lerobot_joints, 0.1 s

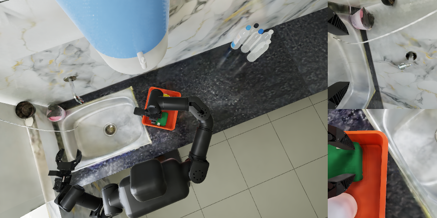R joints -110 -35 106 -103 -130 79 -27, 370 -132 61, -1 0 -100, 86 -51 -1, 55. L joints 18 19 59 -139 23 52 -61, 365 435 169, 89 -38 -26, -39 -92 0, 94. Camera 209 -124 1290, 16 -7 -99, -36 -93 1
{"right_j1.pos": -110.0, "right_j2.pos": -35.5, "right_j3.pos": 105.9, "right_j4.pos": -103.0, "right_j5.pos": -129.6, "right_j6.pos": 79.5, "right_j7.pos": -26.8, "right_grip.pos": 58, "left_j1.pos": 18.4, "left_j2.pos": 18.6, "left_j3.pos": 59.3, "left_j4.pos": -138.5, "left_j5.pos": 23.0, "left_j6.pos": 52.0, "left_j7.pos": -61.3, "left_grip.pos": 100}

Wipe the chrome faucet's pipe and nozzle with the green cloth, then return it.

{"right_j1.pos": -111.2, "right_j2.pos": -35.0, "right_j3.pos": 108.5, "right_j4.pos": -104.0, "right_j5.pos": -127.6, "right_j6.pos": 77.3, "right_j7.pos": -24.6, "right_grip.pos": 57, "left_j1.pos": 18.4, "left_j2.pos": 18.6, "left_j3.pos": 59.3, "left_j4.pos": -138.5, "left_j5.pos": 23.0, "left_j6.pos": 52.0, "left_j7.pos": -61.3, "left_grip.pos": 100}
